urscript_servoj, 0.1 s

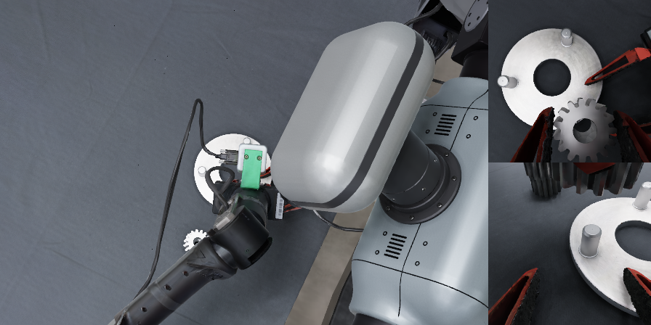R joints -35 141 -43 -129 -59 60, 205 -24 16, 63 63 -46, 70 -71 0, 59. L joints -9 155 -35 50 84 -44, 237 1 93, 15 -48 -87, -95 -32 2, 42. Camera 143 229 1242, 10 -22 -97, -91 -43 0
servoj([-0.6051, 2.4651, -0.7530, -2.2432, -1.0241, 1.0513]) # right
rq_move(90) # right
servoj([-0.1632, 2.7122, -0.6126, 0.8721, 1.4583, -0.7630]) # left
rq_move(137) # left

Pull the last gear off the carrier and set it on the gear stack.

servoj([-0.5393, 2.4457, -0.6250, -2.0998, -1.1342, 0.9433]) # right
rq_move(91) # right
servoj([-0.2634, 2.4928, -0.6115, 0.7148, 1.2458, -0.5101]) # left
rq_move(255) # left
